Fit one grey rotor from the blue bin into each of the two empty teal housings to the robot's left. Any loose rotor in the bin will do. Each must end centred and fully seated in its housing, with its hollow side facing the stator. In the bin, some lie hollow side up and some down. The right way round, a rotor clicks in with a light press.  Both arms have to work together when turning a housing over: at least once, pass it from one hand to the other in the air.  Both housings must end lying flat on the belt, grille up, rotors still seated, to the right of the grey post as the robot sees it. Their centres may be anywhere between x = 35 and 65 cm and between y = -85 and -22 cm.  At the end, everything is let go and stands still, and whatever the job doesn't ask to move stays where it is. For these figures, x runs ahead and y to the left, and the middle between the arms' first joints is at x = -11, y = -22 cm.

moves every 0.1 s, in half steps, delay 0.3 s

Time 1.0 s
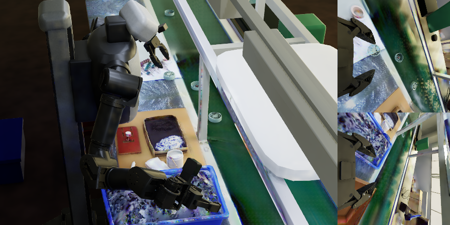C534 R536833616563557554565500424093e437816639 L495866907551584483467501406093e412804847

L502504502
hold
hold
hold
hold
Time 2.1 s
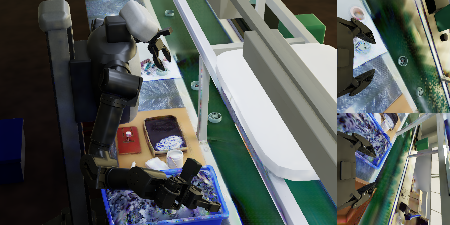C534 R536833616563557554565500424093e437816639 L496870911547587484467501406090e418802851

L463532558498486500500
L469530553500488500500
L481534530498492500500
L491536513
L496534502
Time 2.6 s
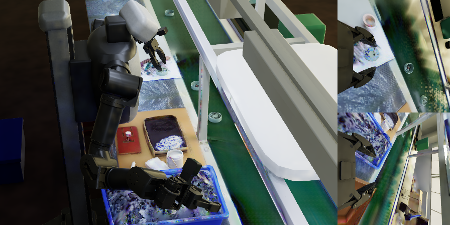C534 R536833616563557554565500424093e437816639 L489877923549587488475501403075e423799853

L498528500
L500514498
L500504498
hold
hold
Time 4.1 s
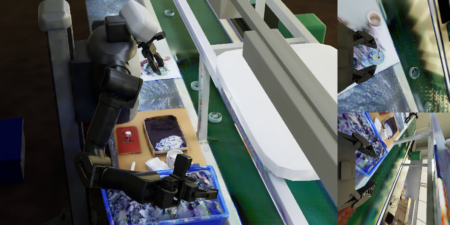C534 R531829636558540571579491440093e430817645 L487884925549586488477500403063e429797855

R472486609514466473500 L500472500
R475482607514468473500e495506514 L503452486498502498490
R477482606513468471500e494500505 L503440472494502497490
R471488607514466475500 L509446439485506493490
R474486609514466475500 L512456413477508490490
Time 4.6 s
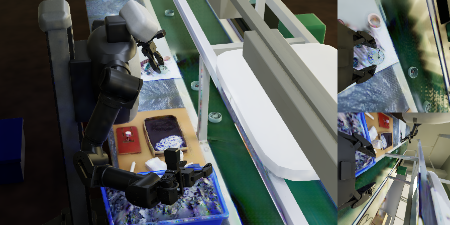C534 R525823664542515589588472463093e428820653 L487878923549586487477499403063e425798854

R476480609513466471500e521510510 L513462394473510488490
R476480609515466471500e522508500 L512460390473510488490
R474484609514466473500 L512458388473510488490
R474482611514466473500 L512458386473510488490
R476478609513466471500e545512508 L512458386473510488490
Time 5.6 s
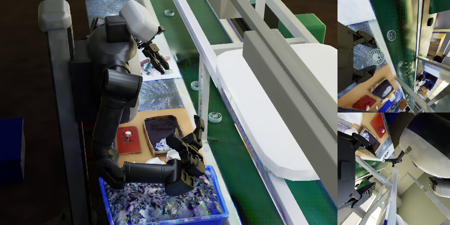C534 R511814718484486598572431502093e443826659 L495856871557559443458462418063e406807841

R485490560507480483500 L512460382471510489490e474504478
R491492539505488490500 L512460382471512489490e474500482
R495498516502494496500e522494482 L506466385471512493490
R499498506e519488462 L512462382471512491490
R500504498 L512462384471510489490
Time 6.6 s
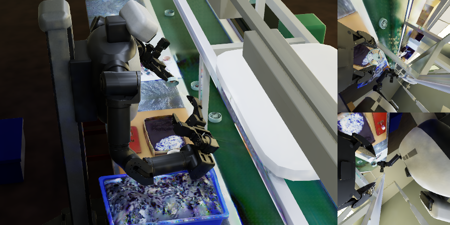C534 R507810737461483590557418510093e460826658 L501836815551513415437439453063e399814826

Re517484464 L514458384471512489490
Re522478456 L514456382471510489490e510520455
R498504498 L512456382469510489490e508516459
L508458383469512489490
L512458382469512489490
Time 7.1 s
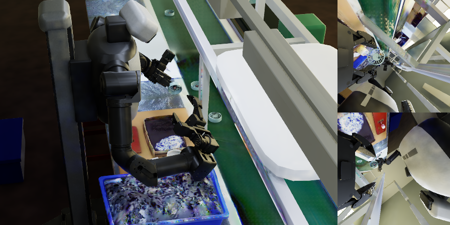C534 R507810737460484590557418510093e463823653 L505825783542482411426436478063e402821813

Re516484472 L514456382469512489490
Re516484472 L511462395473510490490e522512474
L510466407475508490490e521508488
L502482436486508495490
L502486458490506497490
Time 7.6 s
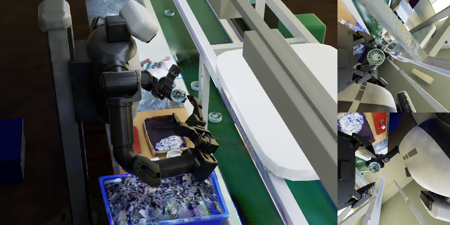C534 R507810737460484590556418511093e465822649 L508814754532455416419441501063e406826801

L503492484496502498490
L499496494e503500516
Le500498518
hold
hold
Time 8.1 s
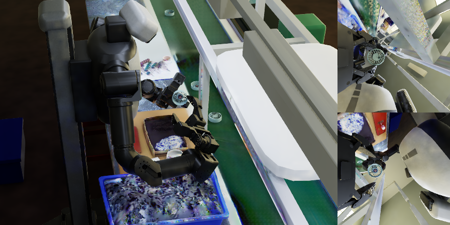C534 R507810737460484590557418510093e466821648 L509811745527448419418444509063e408827799

hold
hold
R501500512500500500487
R504500524500500500488
R506498542502500502490
R507500554
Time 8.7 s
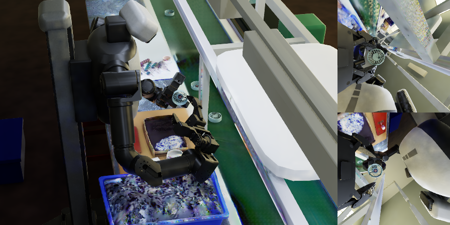C534 R507810738460484590556418511091e466821649 L508811745527448419418444509063e408826801

R502500546
R501498532
R501500516
R501498506
hold
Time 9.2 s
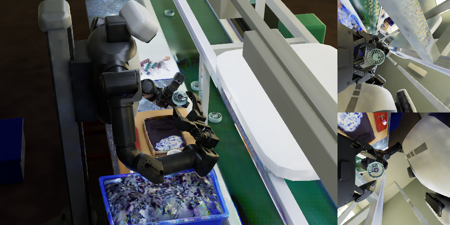C534 R508811747460484590557418510080e468824655 L508811745527448419418444509063e408826801

hold
R500498502502500500474
R500498502502500500474
R500500500500500500479
R500500500500500500491
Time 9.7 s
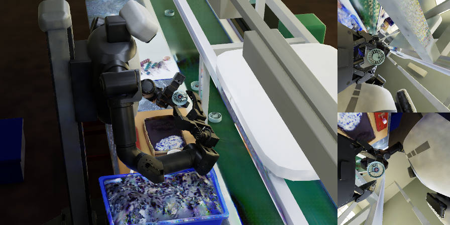C534 R508811749460483590557418510076e468824656 L508811745527448419418444509063e408826801

R500500500500500500491
R500500500500500500491
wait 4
L500502500500500500518
L500502500500500500518
L500500500498500500515
L500498500498500498506
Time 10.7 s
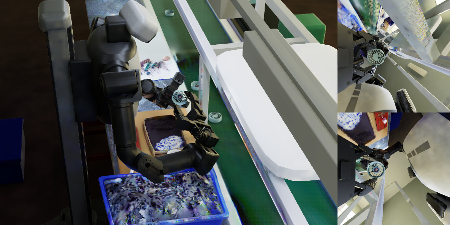C534 R508811749460483590557418510064e468824657 L508811745527448419418444509065e408826801

hold
hold
hold
hold
R499498486 L501502514
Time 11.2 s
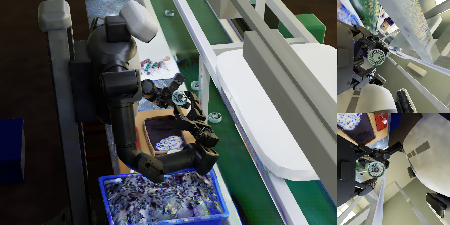C534 R508811749460483590557418510063e467824656 L508811745527447419418444509080e408826802

R499496472 L500502526
R496510474490502501490 L503508560e503492558
R491522487482504502490 L504514584e507488574
R485544511470506505490 L504524610
R481562530461508508490 L505520624
R473572539453508508490 L508522634
R470576541449510509490 L508522634
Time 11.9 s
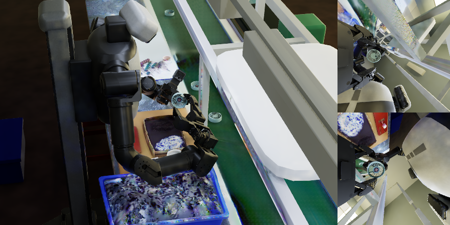C534 R507815747463494593559421518063e464822650 L508813761526446420417445511080e410825812

R468574541449510509490 L509518620
R468574543449508509490 L507514604
R466572545449506509490 L504510572
R464570547449506511490 L504508546
R464566549451508508490e503524558 L502502520e504486528
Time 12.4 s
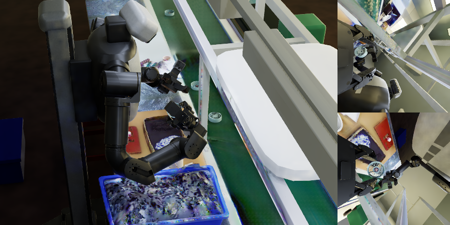C534 R501837757471536589569443545063e457822648 L509817791526447419417445510080e415821825

R464568551451508508490e513526573 L503500508e498484526
R463568554453506510490 L498506500
R465568553451506510490 L498504500
R466568549453506510490
R468564549457504508490e568498584
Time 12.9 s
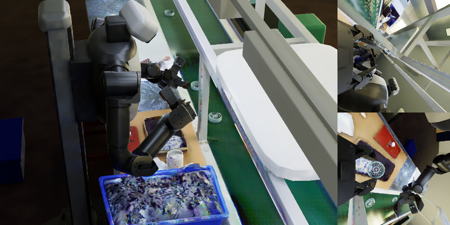C534 R494858768473571565578477558063e459826660 L510818797527447419417444509080e417818831

R479564530472500504490e560492545 Le499490516
R493560513486496499490 Le498488518
R498548500492500501490 L498504498
R498530500 L500502498
R498514500e521494488
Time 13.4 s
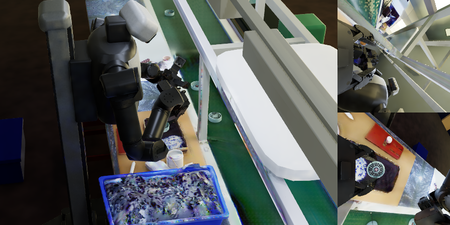C534 R489873777471586542581499558063e469827676 L510818797527447420417445509080e417818832

R498508498e521494488
R501506494
R500506496
R500506496
R500506496
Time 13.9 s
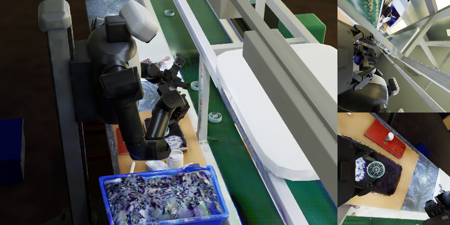C534 R488877777470586541581501558063e472827676 L509818797527447419418444509080e417817833

R500504496
R500504496
R500504496
R500504496
R500504496
R500504496
R500504498
R500504498
R500504498
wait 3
R500502498500500500517
R500502498500500500517
R500500500500500500514
R500494504502500500506
R500494504
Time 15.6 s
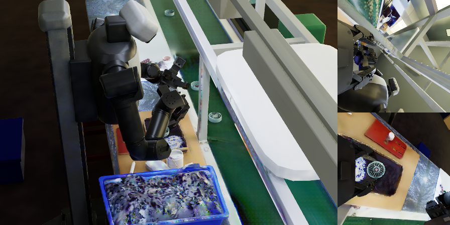C534 R488879776470587540581501558074e472827676 L509818797527447419418444509080e417817833

R500494504
R500496504
hold
R500484502
R500472500
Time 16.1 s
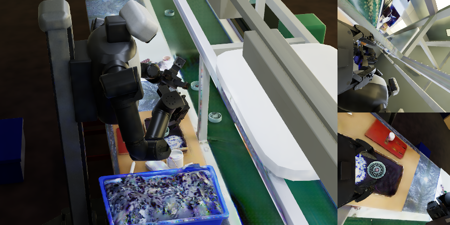C534 R488878777470587540581501558080e472827676 L509818797527447419418444509080e417817833

R499446488500498498500
R498430474500496498500e548482476
R496432438502490498500e554472435
R497440402500484498500
R494444384498484498500
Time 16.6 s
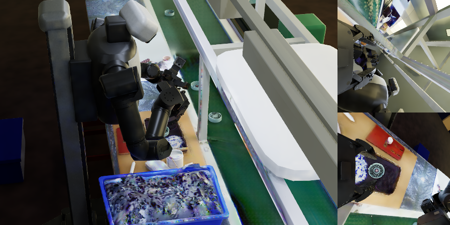C534 R487868775469586540581502558080e474825671 L509818797527447419418444509080e417817833

R496442384500486498500
R491444380500486500500e511442381
R493446378500486498500e511426375
R495456374500484496500
R487466373500484498500
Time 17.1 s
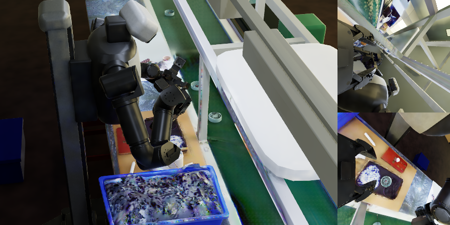C534 R484853747463586536572502570080e479815648 L509818797527447419418444509080e417817833

R478478369498486498500
R476484370498486498500e457338377
R470492366498486498500e478274392
R472500362494486499500
R461508359492482501500
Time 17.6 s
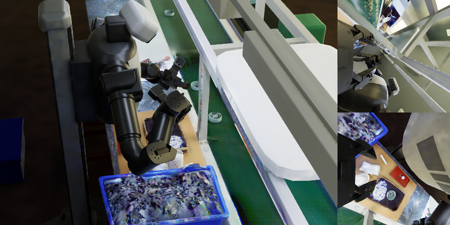C534 R479844716459586532560499580080e475784620 L509818797527447419418444509080e417817833

R460512347492482501500e526252546
R458514341490486503500e490344543
R463518353492488501500
R460520365494488501500
R458522365496488500500
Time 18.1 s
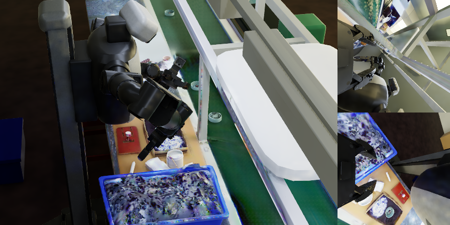C534 R469845683456586525546498589080e477729614 L509818797527447419418444509080e417817833

R461520381496488500500
R466520395496490500500
R478514430498494500500
R488510453
R496504476
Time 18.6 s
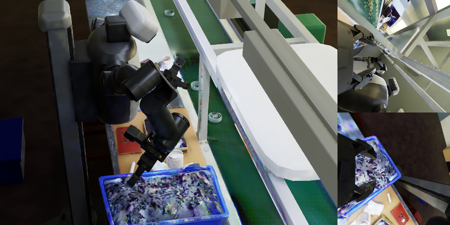C534 R460850655454587519535499594080e473717618 L509818797527447419418444509080e417817833

R499500488
R501500494
R502500496
hold
hold
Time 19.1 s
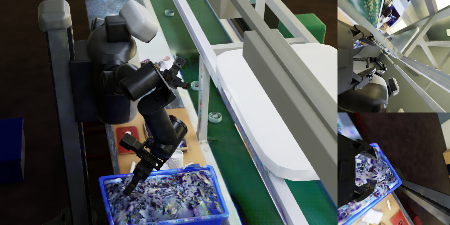C534 R457851647453587517534500594080e473718617 L509818797527447419418444509080e417817833

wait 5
R492508501500498502488
R484514501502498502488
R470528507506500501491
R463538509506500501500
R471538509
R485536507
R494532503
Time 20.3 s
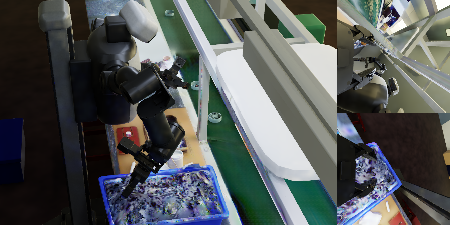C534 R453856647453586518533498594069e473722615 L509818797527447419418444509080e417817833

R496528504
R498516502
R500506502
hold
hold
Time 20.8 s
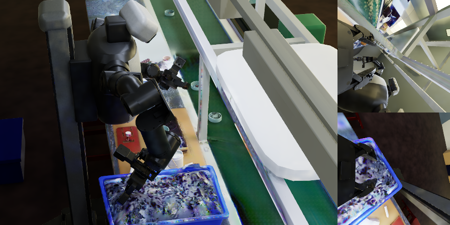C534 R451863648452586519533497594069e473729612 L509818797527447419418444509080e416817833

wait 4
R500500500500500500474 L501498488
R500500500500500500474 L500496474
R500500500500500500480 L497490440
R500500500500500500493 L496488412
R500500500500500500494 L494482384
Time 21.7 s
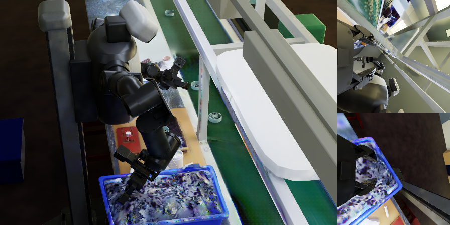C534 R451863648452586519533497594050e473729612 L510818795527448419418444509080e415818832

R500500500500500500494 L492480370
R500500500500500500494 L491478380
R500500500500500500504 L493480394
R500486500 L496486428
R500472500 L496490454
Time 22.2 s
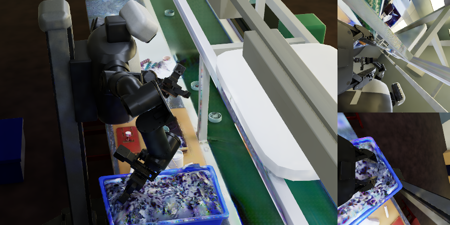C534 R451863648452586519533497594049e473728612 L509815768528448419418444508080e411821823

R505452514506502501500 L498494480
R510438523510502501500 L497496492
R531448549520504500500
R543458576528506503500
R556464589534506503500
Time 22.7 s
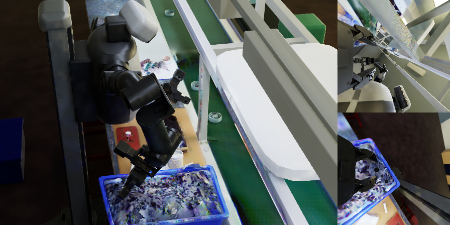C534 R452855650451584523534494594049e473725614 L509813757527447419418444509080e410823818

R559464593536506501500
R559464595536506503500
R557462595538506503500
R559464593538506503500
R557462595536506503500
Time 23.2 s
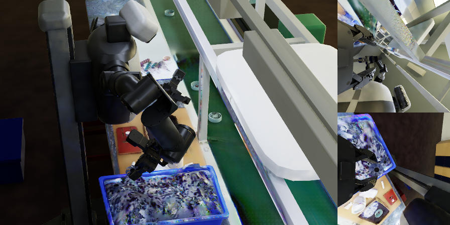C534 R464844673450571549540468586049e474731612 L509813757527447419418444509080e410823818

R557462595536506503500
R555460597539506505500
R557460597539508505500
R557458597540508502500
R557458597540508502500
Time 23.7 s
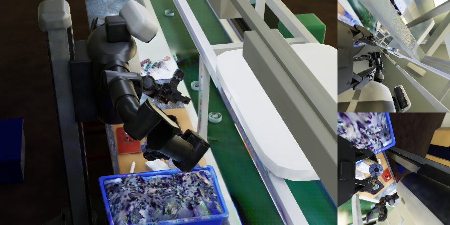C534 R478834698451549572545443569049e474755610 L509813757527447419418444509080e410823818

R559456599541508504500
R555456597539506505500
R555456597538506503500
R555456597538506503500e516608587
R555456595539506505500e517602599
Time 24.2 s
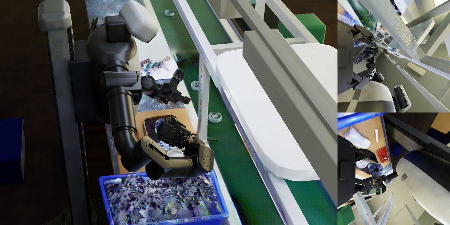C534 R492824722455519587552426543049e471790618 L509813757527447419418444509080e410823818

R550458586535506505500
R545464576530506503500
R531476551520504500500
R519486532512502501500
R509492513
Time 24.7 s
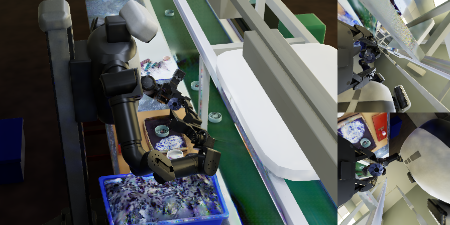C534 R505814745460489591556419515049e475811637 L509813757527447419418444509080e410823818

R502496504
hold
hold
hold
hold
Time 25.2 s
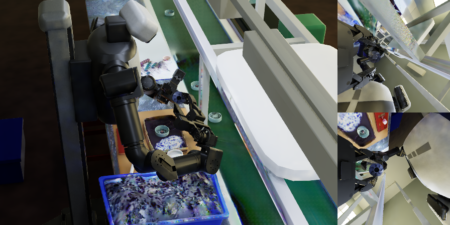C534 R507812749461484591557418510049e477816645 L509813757527447419418444509080e410823817

L499498490498502500500
L498498480494502501500
L497496466490502501500
L496496456488502501500
L499494462494502501500
L499494470
L501496486
L501498494
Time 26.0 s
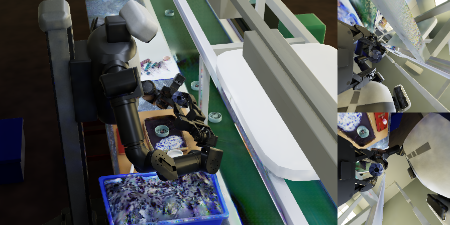C534 R507812749461484591557418510049e478816645 L508812749526442423418444514080e410825813

hold
hold
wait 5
L500500500500500500463
L500500500500500500463
L500500500500500500470
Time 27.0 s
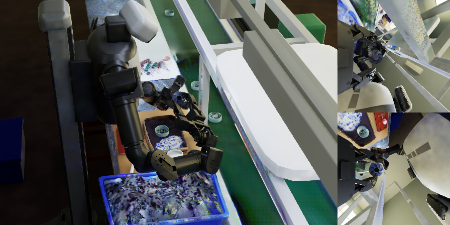C534 R507812749461484591557418510049e478816645 L508811747526442422418445514080e410825811

L500500500500500500487
L500500500500500500494
L500500500500500500494
L500500500500500500494
L500500500500500500504
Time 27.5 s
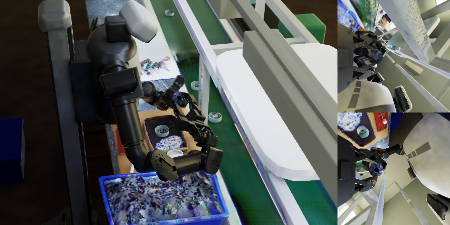C534 R507812749461484591557418510049e478816645 L508811747526442422418445514050e410825811

hold
hold
hold
R498500502500500500531
R498500502500500500531
R500498500500500500525
R500500500500500500509
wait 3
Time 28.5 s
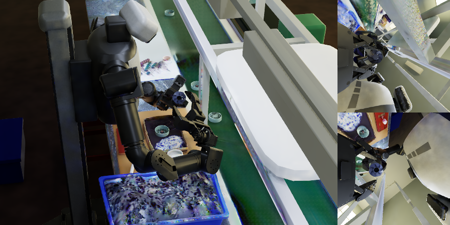C534 R507812749461484591557418510080e478815645 L508811747526442422418445514050e410825811

hold
R499498486 L499502514
R499496472 L501504530
R482510453494500499500 L506518562510498501500
R463522443488500499500 L508530584520496502500
R438540433480498500500 L511540601531494505500
R419554429474498498500 L512546609537494507500
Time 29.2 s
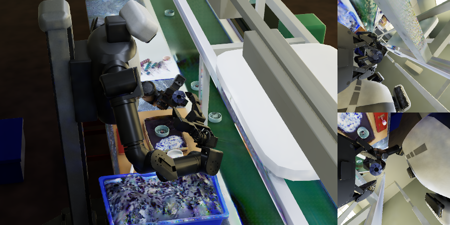C534 R506812744461485591556418511080e475813640 L508813752526444421418444513050e410823816

R411558426470498499500e421452427 L514550613541492506500
R411558424470498501500e418448435 L514550613541492506500
R411558424470500501500 L512550613539492507500
R413556423468500499500 L512548615539494507500
R419552421462498499500 L512548613539494509500
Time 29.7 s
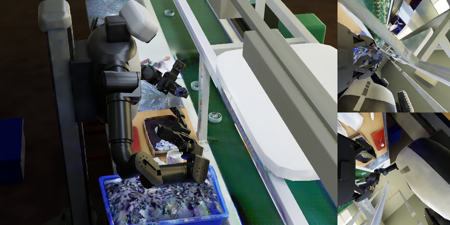C534 R487825726459507591555422530080e461801623 L511824779533472410421440490050e410815832

R425550420458498500500 L514546613539492507500e510466541
R431544422456498498500 L512546613539492507500e511470535
R433542422452498498500 L514544615539492507500
R435540420450498498500 L514544615539494507500
R439536423450498498500 L514542615539494505500
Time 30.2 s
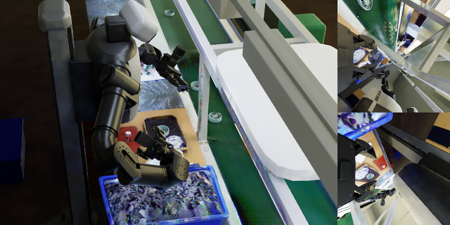C534 R469838709459535585554434553080e446784612 L514836804538503408425442467050e411806845

R447532424448498499500 L514544613539494505500
R451530426446498497500 L514544613537494507500
R453528428444498497500 L512544611537492507500
R456524430446498497500 L512544611539492507500
R462520437451498496500 L512544611539494507500
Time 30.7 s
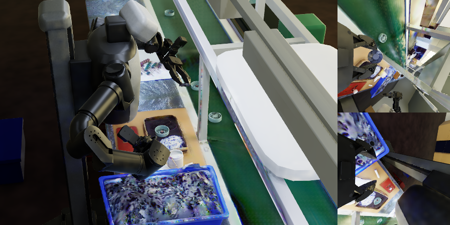C534 R453850686459574554551470581080e424768612 L517850836542540418431455443050e417797853

R469518447456500498500 L514544611537494507500e535492509
R479512466470500499500 L514546611537494507500e535498507
R484504483482498500500 L516542607537494505500
R491502493492498499500 L514542609537492507500
R496500502 L512544611537492507500
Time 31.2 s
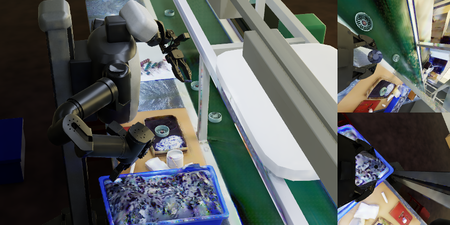C534 R445856670461590518550504587080e411761617 L520862865543567440438474426050e424793858

L513540599535494505500
L512534587529496505500
L509524557518498502500
Re507492493 L507514535512496501500
Re507492493 L501508516506498501500
